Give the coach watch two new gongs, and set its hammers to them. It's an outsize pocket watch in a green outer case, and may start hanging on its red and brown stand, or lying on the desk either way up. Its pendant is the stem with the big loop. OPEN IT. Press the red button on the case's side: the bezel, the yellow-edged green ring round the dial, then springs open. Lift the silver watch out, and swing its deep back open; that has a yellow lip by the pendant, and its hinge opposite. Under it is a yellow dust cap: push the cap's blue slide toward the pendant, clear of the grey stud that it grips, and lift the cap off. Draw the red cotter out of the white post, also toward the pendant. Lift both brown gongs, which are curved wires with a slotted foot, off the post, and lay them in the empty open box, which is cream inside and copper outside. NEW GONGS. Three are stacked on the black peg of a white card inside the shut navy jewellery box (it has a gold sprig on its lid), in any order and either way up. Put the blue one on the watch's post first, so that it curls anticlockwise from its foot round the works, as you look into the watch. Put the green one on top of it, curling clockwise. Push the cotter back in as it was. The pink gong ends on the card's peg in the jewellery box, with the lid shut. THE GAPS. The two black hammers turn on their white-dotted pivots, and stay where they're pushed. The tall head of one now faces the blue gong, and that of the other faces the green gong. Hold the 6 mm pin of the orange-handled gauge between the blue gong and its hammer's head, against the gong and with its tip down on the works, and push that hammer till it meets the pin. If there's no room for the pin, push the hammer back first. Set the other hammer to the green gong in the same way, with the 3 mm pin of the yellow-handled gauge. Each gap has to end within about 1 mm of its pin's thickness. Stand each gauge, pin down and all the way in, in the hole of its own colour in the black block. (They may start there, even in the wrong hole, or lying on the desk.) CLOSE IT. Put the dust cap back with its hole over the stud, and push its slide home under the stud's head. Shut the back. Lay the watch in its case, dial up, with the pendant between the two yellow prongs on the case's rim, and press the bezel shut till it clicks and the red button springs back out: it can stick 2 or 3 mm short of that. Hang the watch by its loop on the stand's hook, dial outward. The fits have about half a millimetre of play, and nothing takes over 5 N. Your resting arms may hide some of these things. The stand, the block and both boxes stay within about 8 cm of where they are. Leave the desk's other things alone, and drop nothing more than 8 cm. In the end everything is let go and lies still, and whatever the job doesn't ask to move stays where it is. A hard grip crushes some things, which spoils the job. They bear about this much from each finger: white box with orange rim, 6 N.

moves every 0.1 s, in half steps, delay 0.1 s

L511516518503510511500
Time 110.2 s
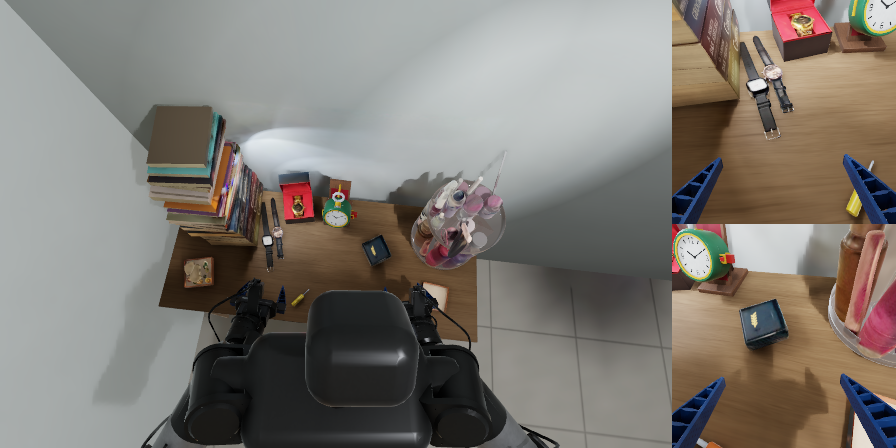C572 R558783288487560579599504513101e602713184 L451785290512559580599500485101e416719183

L523532534507522525500
L541544558512536541500
L554550577515544553500
L564532586518548558500
L566514585519548560500
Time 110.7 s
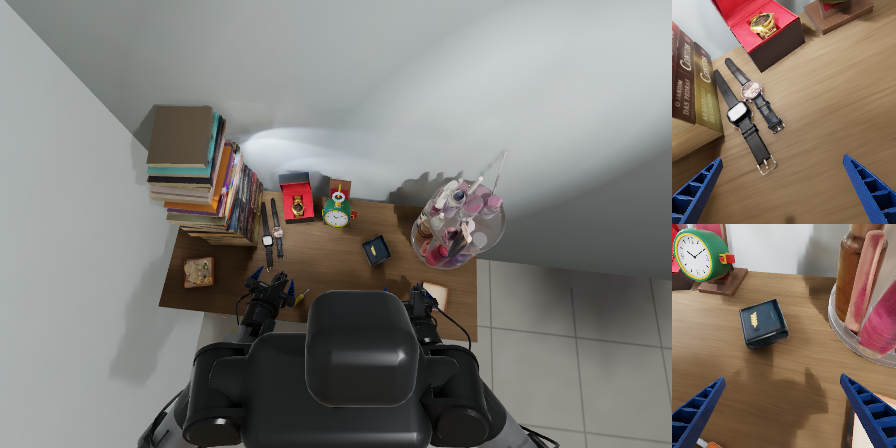C572 R558783288487560579599504513101e602713184 L461795305515557581580541457101e415730198

L569494582521546563500
L572480579521546563500
L575466575521544563500
L574460573522542565500
L579456570522540565500
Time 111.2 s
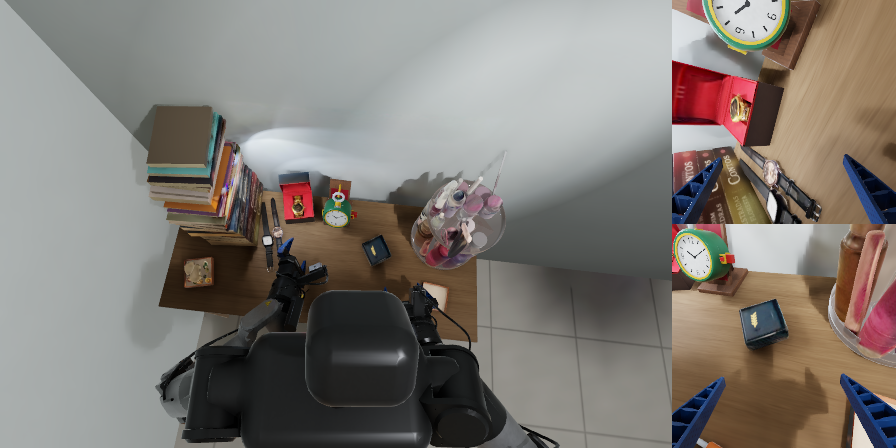C572 R558783288487560579599504513101e602713184 L478790324516551584519582446101e419740225

L580454568522538565500
L585460564521536567500
L584470559521534567500
L581488550519530562500
L571504542516526557500
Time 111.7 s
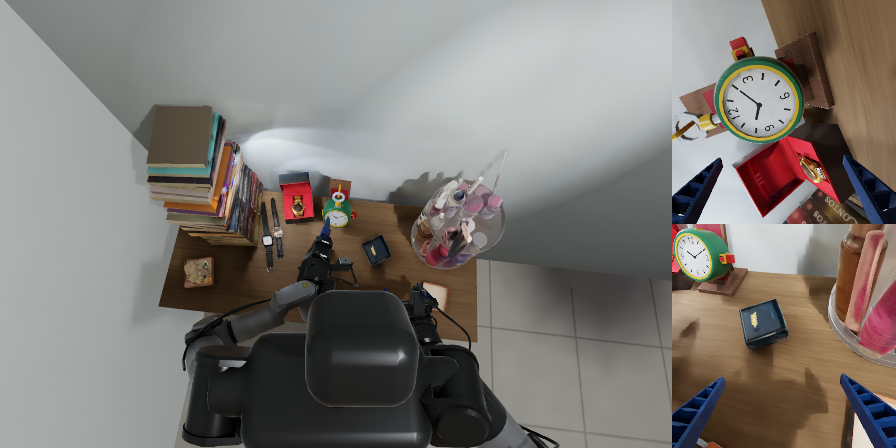C572 R558783288487560579599504513101e602713184 L498783339514545588452581466101e431743248

L554510529511518541500
L535508521508510528500
L515504511504506514500
L505500504e501492517
Le498494514
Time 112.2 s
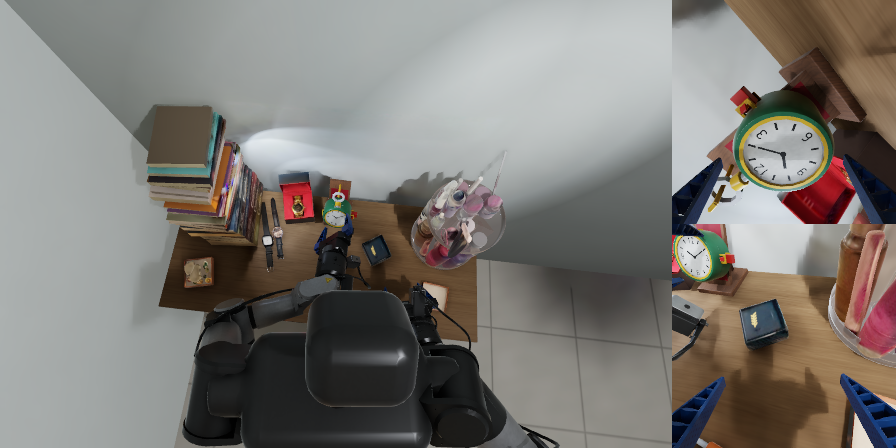C572 R558783288487560579599504513101e602713184 L506785344512543589432569476101e440742257

hold
hold
hold
L501512523
L502522547502498501500
L502518549
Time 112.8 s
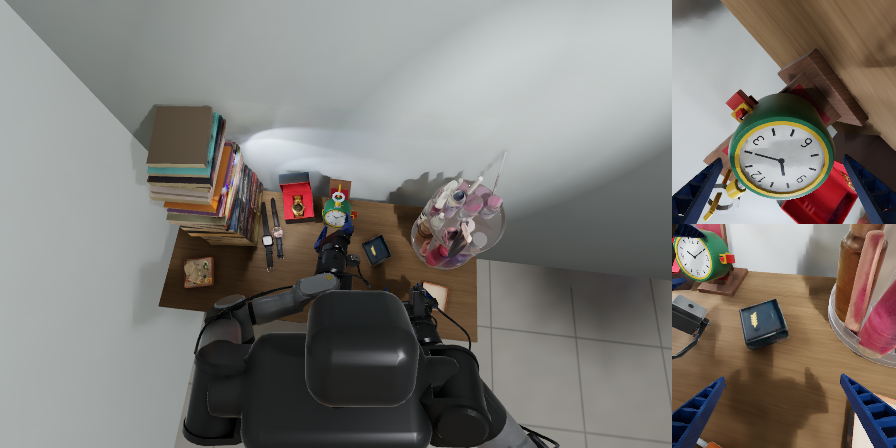C572 R558783288487560579599504513101e602713184 L506788348512543590432569476101e441741260

L505514539
L505510531
L506508523e511486524
L503504511e505488518
L501498504
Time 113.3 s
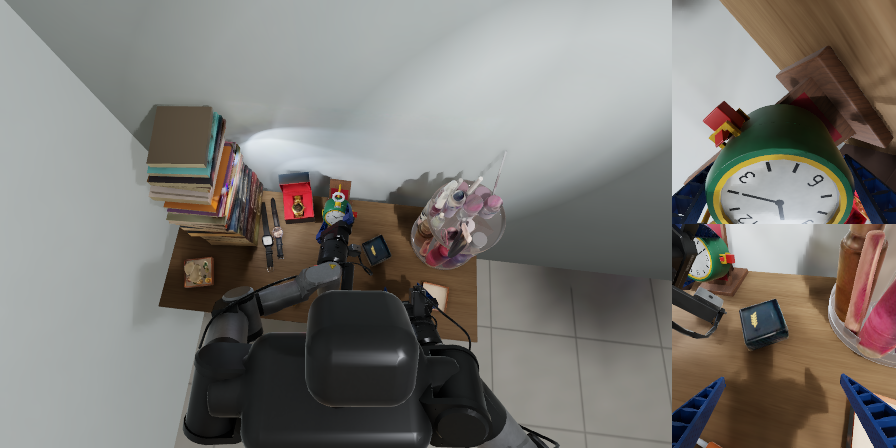C572 R558783288487560579599504513101e602713184 L507790355512542590432570476101e446739264

hold
hold
L500500500500500500481
L499500502500500500481
L499500502500500500489
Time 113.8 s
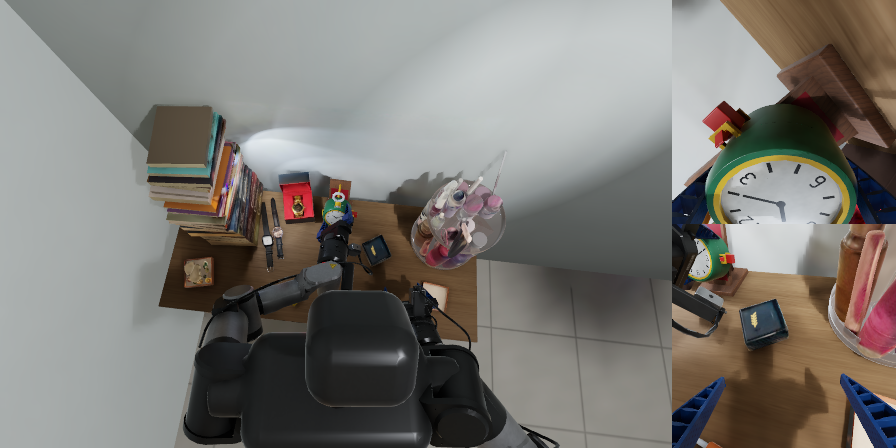C572 R558783288487560579599504513101e602713184 L507790355512542590432570476094e446738266

L500500500500500500489
L500500500500500500489
hold
Le496482526
Le496464549
Le500456556
Le508452557
L497500503e513444560
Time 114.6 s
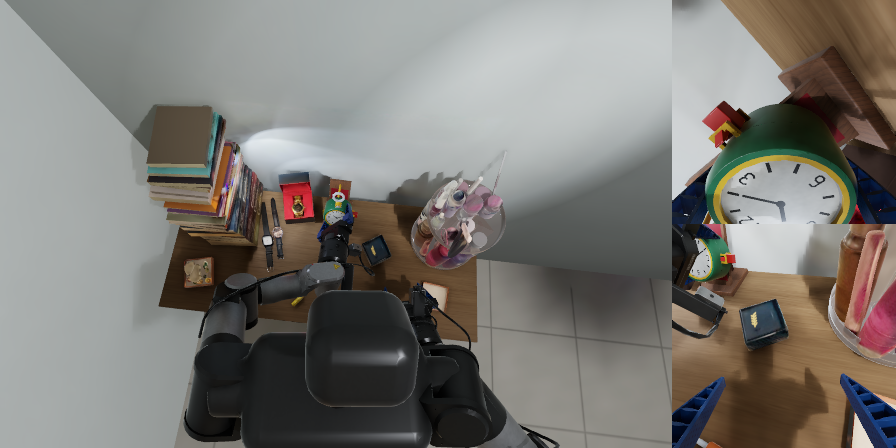C572 R558783288487560579599504513101e602713184 L508790355512542590433570476094e446732274

L493500504e521436563
L491500503e526434558
L486500504e532434552
L484500504e529446540
L482500505
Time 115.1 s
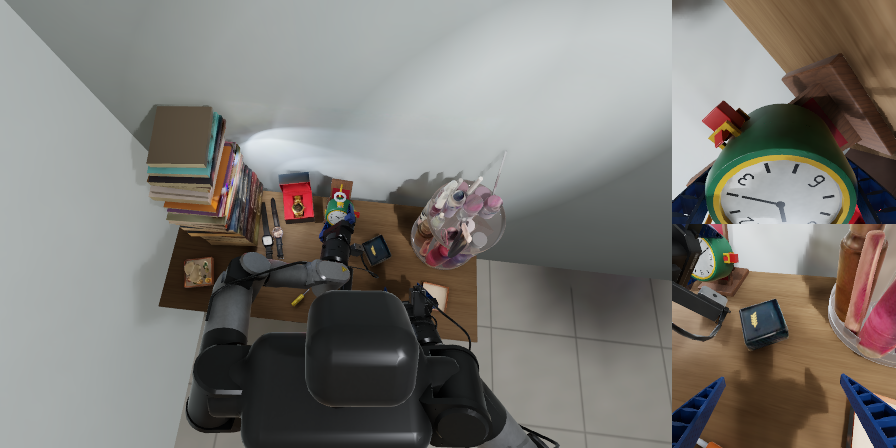C572 R558783288487560579599504513101e602713184 L510790355513542590433570477094e451721283

L477502506
L475502505
L474502504
L474502504
L474502504
L473502506
L473502506
L473488506
L473472506
L470462489501494502490
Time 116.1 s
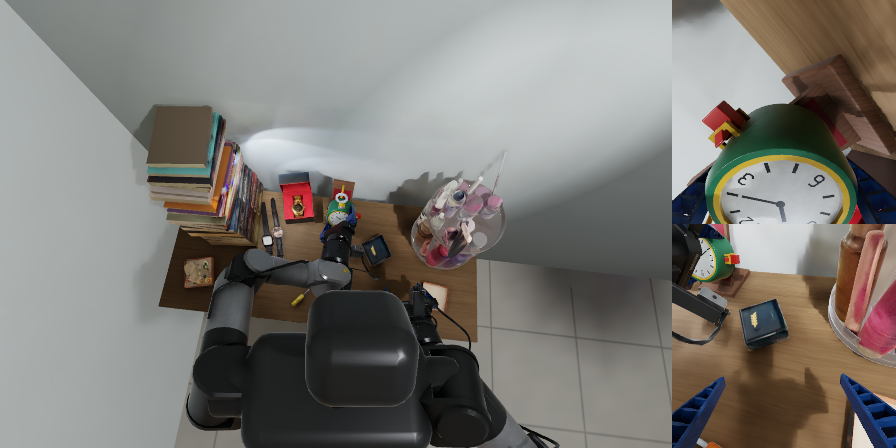C572 R558783288487560579599504513101e602713184 L511789353515544588432569477094e451720285

L463454476506492502490e463490505
L451468468499482496490e461502497
L438488462489472488490
L424504466482454478490
L416518472476440468490
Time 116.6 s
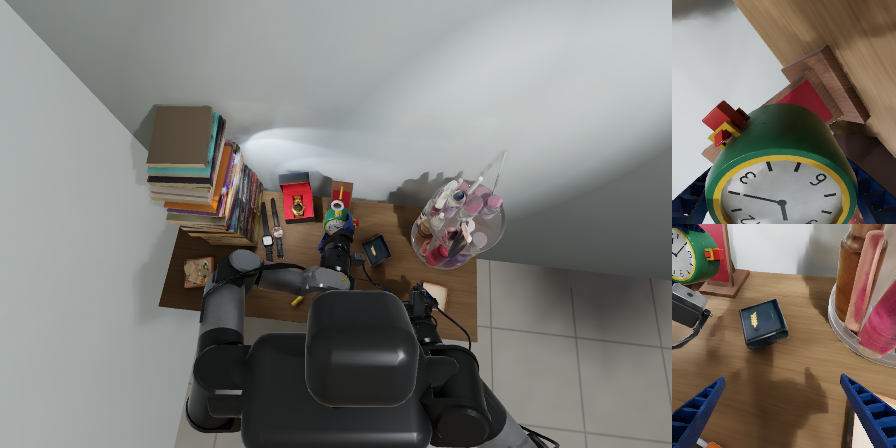C572 R558783288487560579599504513101e602713184 L505784342506550586444573461094e445722283

L418522475476434463490
L423518477479432460490
L431514479485430460490
L437514479487430460490
L450512480488430459490
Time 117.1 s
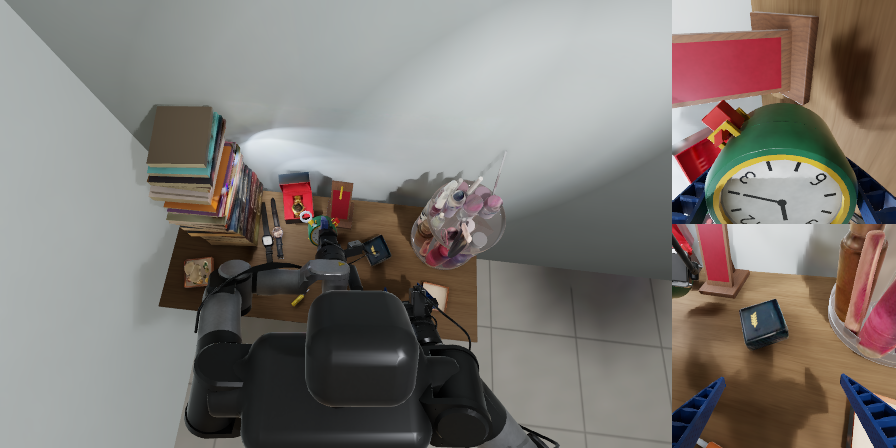C572 R558783288487560579599504513101e602713184 L492789336485569570509572431094e443728277

L453508482489430459490
L461506484491430462490
L467508484493428462490
L476506484493428462490
L480506483492430464490e503492509
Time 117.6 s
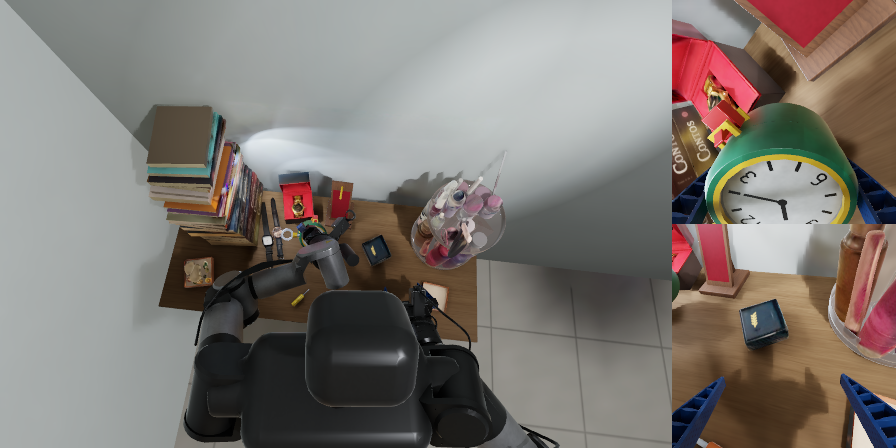C572 R558783288487560579599504513101e602713184 L484793333478583550574548453094e443733272

L487502488492428466490e504486516
L488500492493430469490
L493498496493428469490
L499502491488428469490
L504500493488428471490e506478527
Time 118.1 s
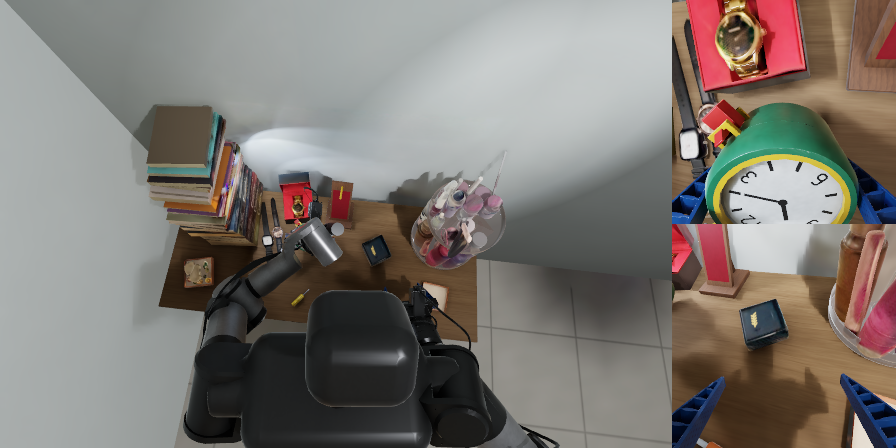C572 R558783288487560579599504513101e602713184 L480796332482594529598516510094e445734271

L508498494487426473490e502472534
L507492504486428477490
L511492505484428478490
L518494503483432480490
L519492506482436484490e503464539
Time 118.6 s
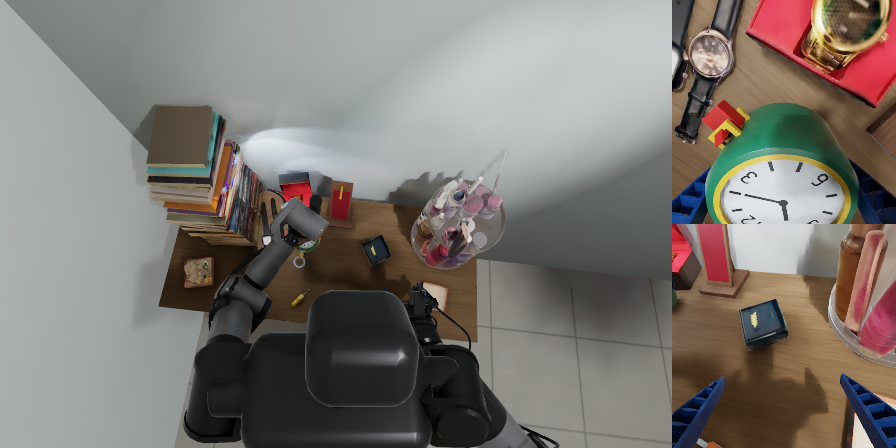C572 R558783288487560579599504513101e602713184 L480800332495600508572498569094e447732273

L519502506486456490490e495462538
L510510509492474498490
L508512500495486503490
L513506500497496503490
L513500500
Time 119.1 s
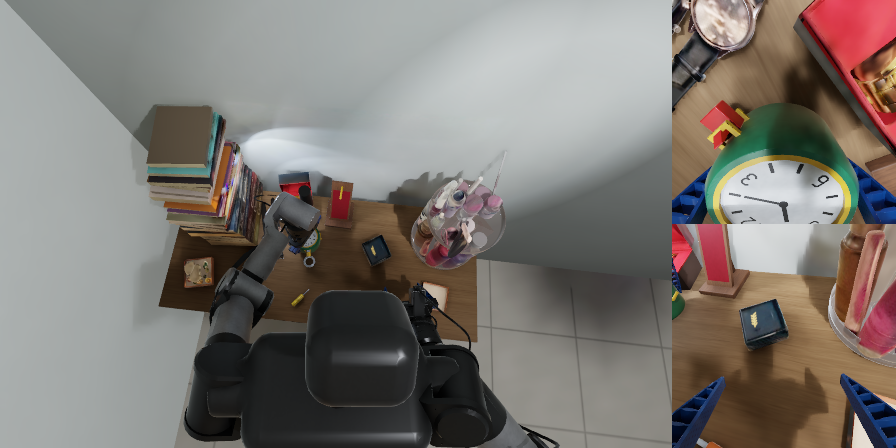C572 R558783288487560579599504513101e602713184 L481806333502600501554498584094e447730276

L511490497e495480517
L500500500500500500490
L500500500500500500490
L499488498499494504490
L499476491495486509486
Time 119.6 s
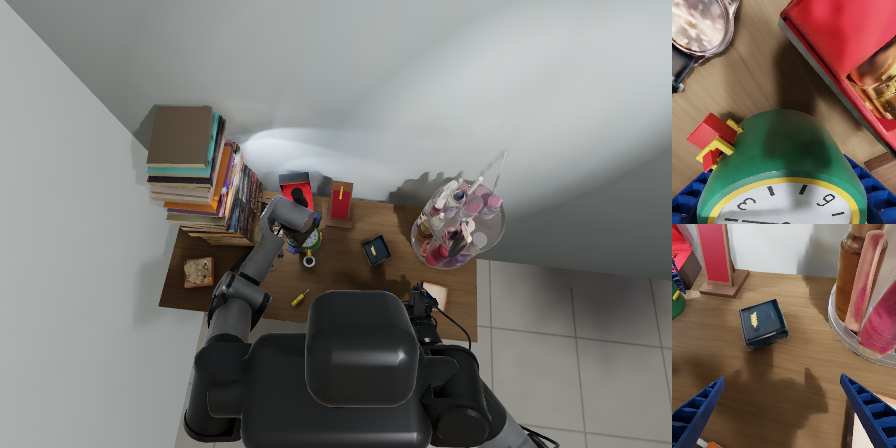C572 R558783288487560579599504513101e602713184 L481808334511599504559490580098e446731274

L502462488493484517485
L512456493495498509487
L520462504499500504487
L516470503499500504487
L516474503
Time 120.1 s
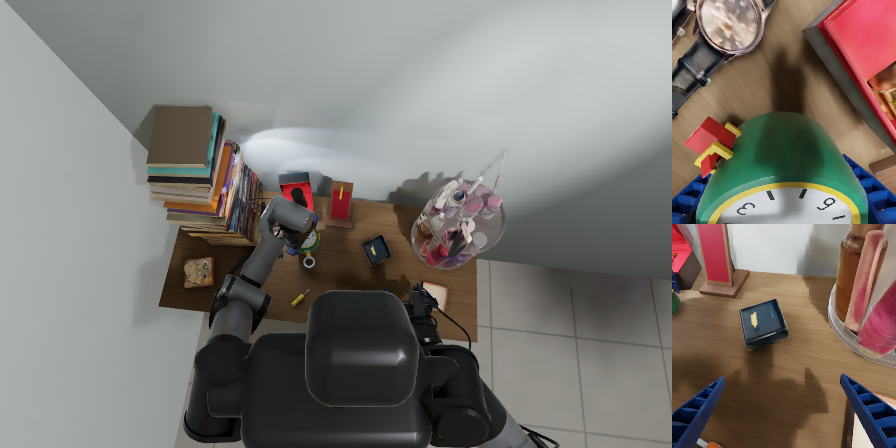C572 R558783288487560579599504513101e602713184 L480806332505600502553495584097e446732273

L514476502
L514476502
L514476502
L510484503
L504492499
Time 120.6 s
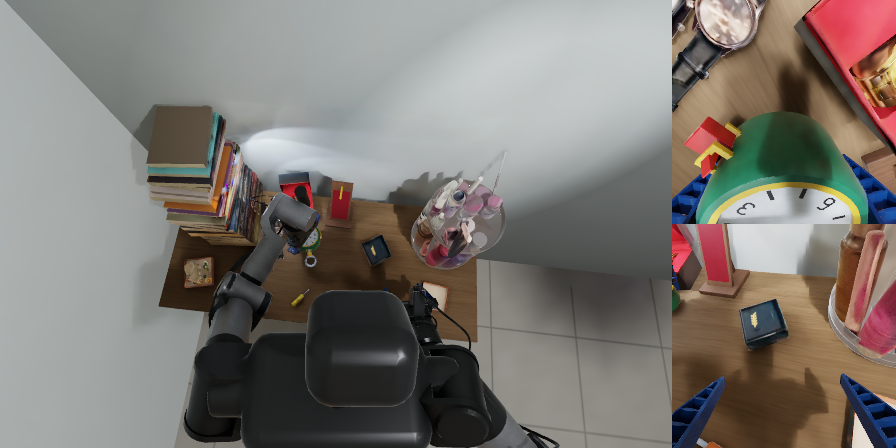C572 R558783288487560579599504513101e602713184 L481803332504600502554497584097e446731275

L502494499
L502496501
hold
hold
hold
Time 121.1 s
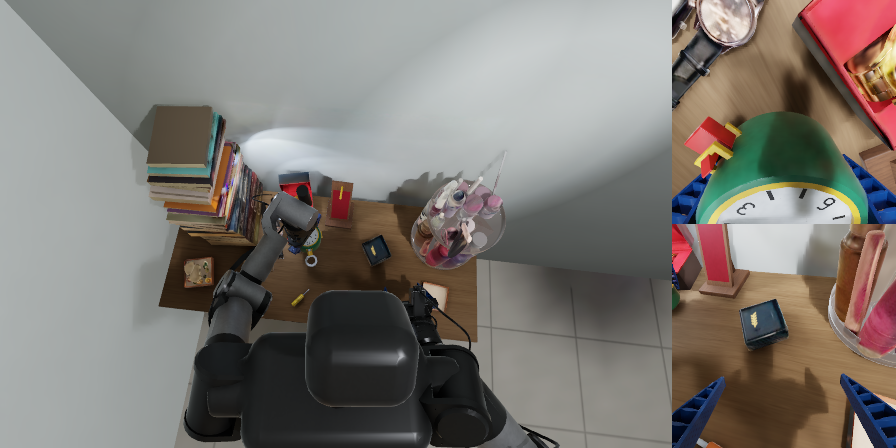C572 R558783288487560579599504513101e602713184 L481803332504600501554497584097e446731275

hold
L502508501501502498490
L504518501
L504524499501504496490
L505524497501506496490e487496502
L503518497e486492506
L496512501
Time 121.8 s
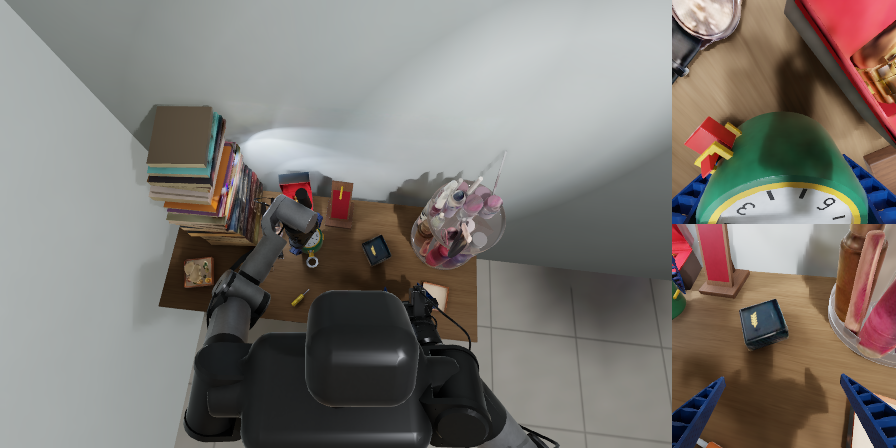C572 R558783288487560579599504513101e602713184 L482807332506600502556495583097e445731275

L501508502
L502508499
L504506499
L502504499e495496503
L503504497e493496502
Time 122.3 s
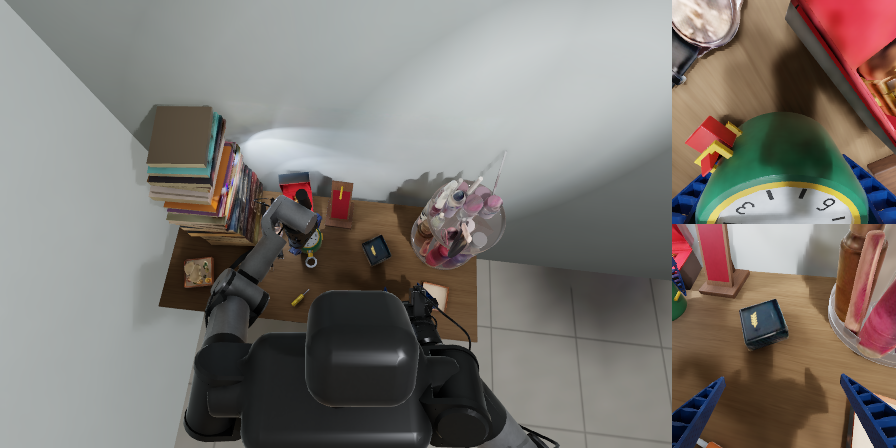C572 R558783288487560579599504513101e602713184 L482808333506600502556495583096e445730276

L501504496
L501504496
hold
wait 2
R481514509500490500460 L501502498500500500514
R459526517500478500460 L501502498500500500506
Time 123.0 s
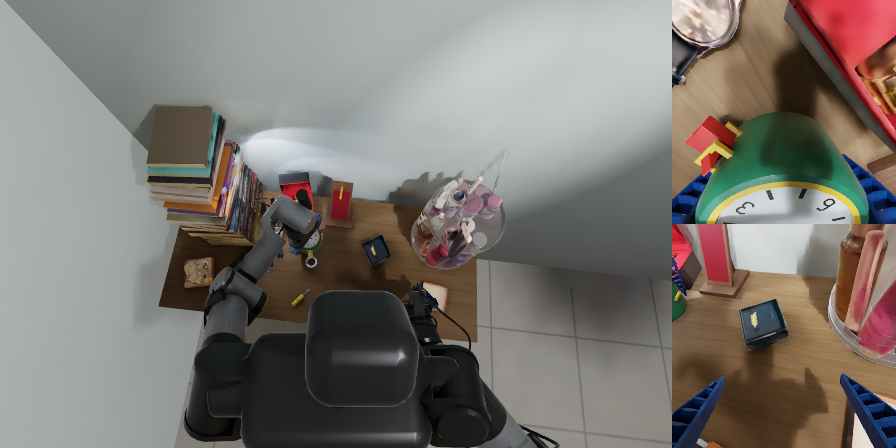C572 R556784288485560579599505515087e603715188 L482808333506600503556494583096e444729276

R427540532499464502471 L501478498
R405548544501454502490 L501452498
R388538552508450502500 L498432501
R382530552510450501500 L499422504e469472520
R377514548510456501500 L491434501505518504500e459470517
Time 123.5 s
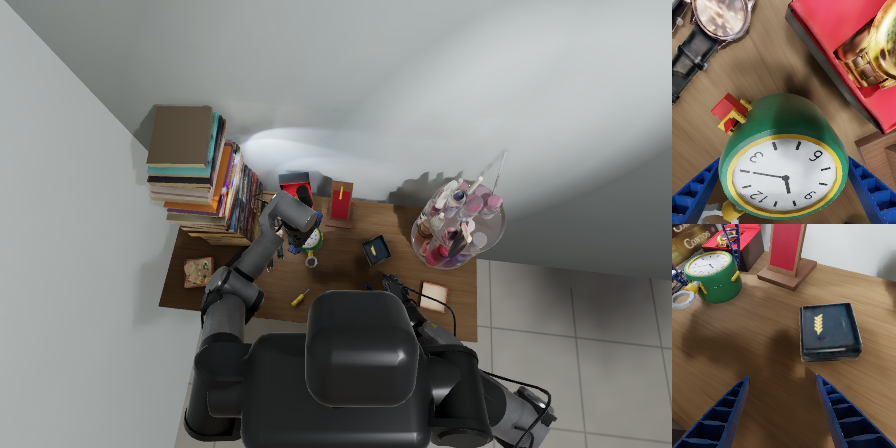C572 R532795297455558568585506552058e607725210 L483796332507600502556495583100e440728277

R375502547512460502500 L480452498512538508500
R367490539508470500500 L471466491515556511500
R370486536505478497500 L464474487517570513500
R378484523501486496500 L460486488516574515500
R394492518497494491500 L457494489519574514500e430470489
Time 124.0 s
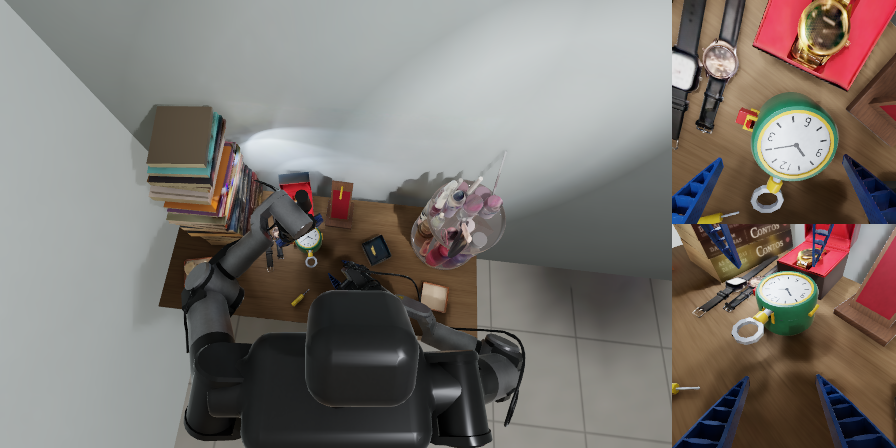C572 R501794306441556559571501570058e599735236 L476787331502599514591493541100e427722277

R420496507496498493500 L455504488519576512500e422470480
R444496506497500495500 L451510489519576512500
R475504501 L457514491519566508500
R489500501 L458514493517558505500
L466510494512540502500
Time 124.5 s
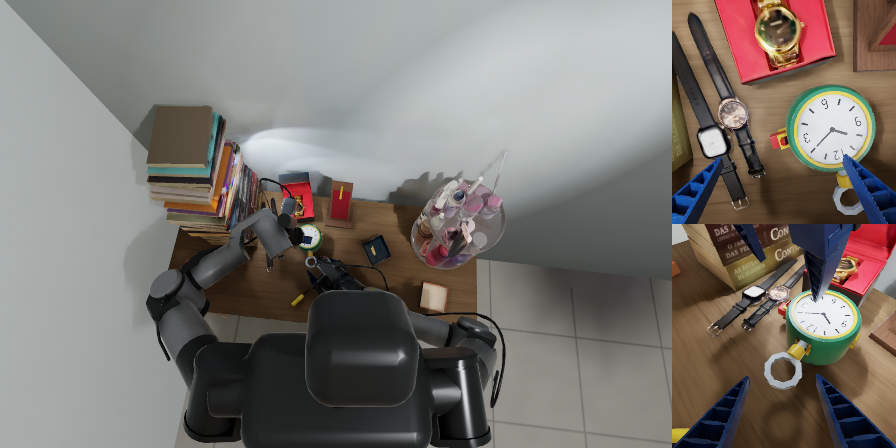C572 R489794308444560557571500570058e588739244 L466788330509595530597499475100e411717271

L475508494508526500500
L487504496504514501500
L493504496
hold
hold
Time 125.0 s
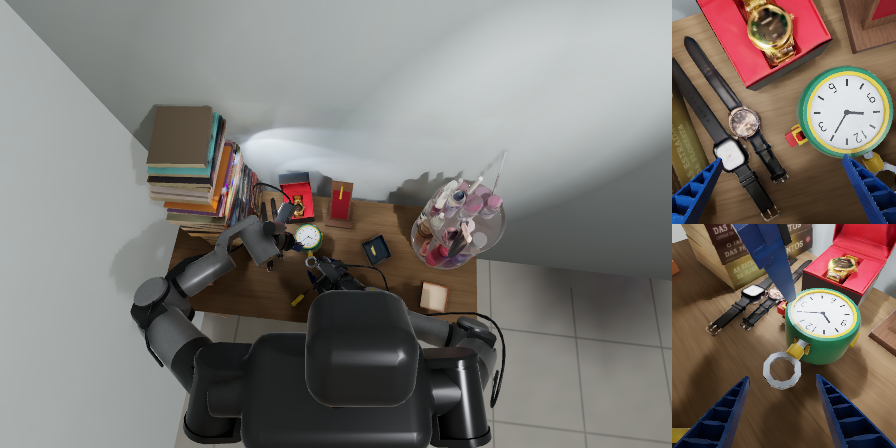C572 R489794308444560557571500570058e587740245 L463789329513594532593500464100e406715267

hold
R489514509500502500500 L496504499500500500460
R477528520 L494506498498500499460
R477522522 L490508499498500499460
R483514520 L490508499500498500460
R492506512 L488508498500498500460
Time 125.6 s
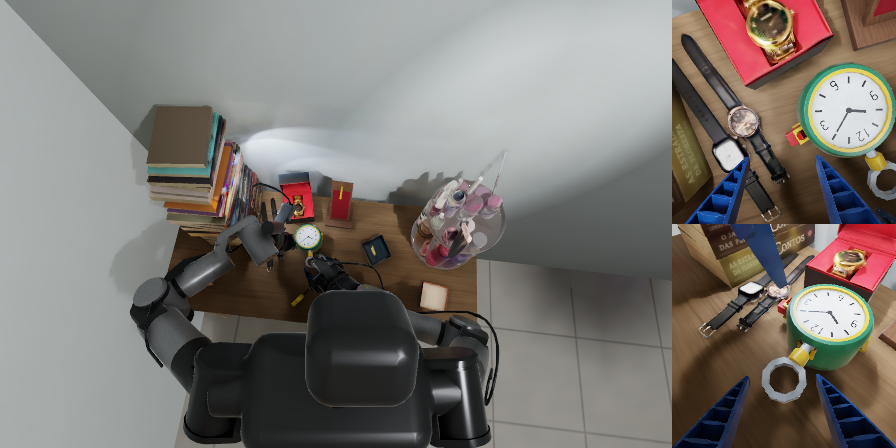C572 R485799311444561557571500570058e584741246 L462790329513594532593500463038e405715266

R498500506 L490506499500500500462
R499498504 L492504500499500502478
R499498504 L496502501
R499498504
hold
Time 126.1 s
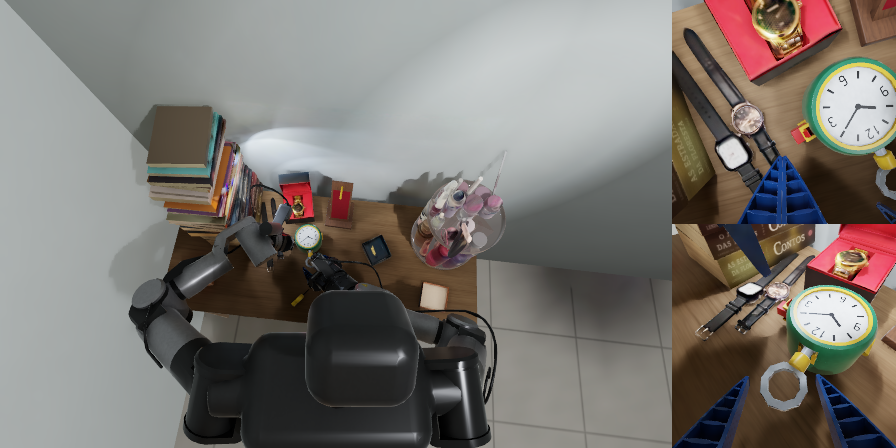C572 R485799312444561557572500570058e582741246 L461791329513594532593500463000e405716266

hold
R500498500500502500468 L497526503
R500500500500502500468 L496554505
R501500498500500500482 L498562501
R501502498500500500488 L498556499
